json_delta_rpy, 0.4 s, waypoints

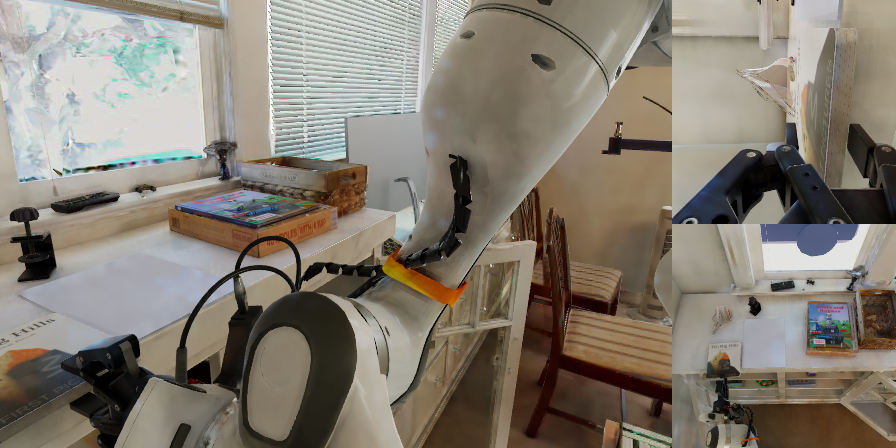R 577 391 18, 99 9 -6, -6 0 -100, 42. Camera 146 558 303, 54 -79 -29, -82 -57 0

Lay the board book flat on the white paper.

{"arm": {"position": {"x": 19.9, "y": 6.4, "z": -8.0}, "rotation": {"roll": -0.3, "pitch": 0.6, "yaw": 0.2}, "grip": 0.43}}
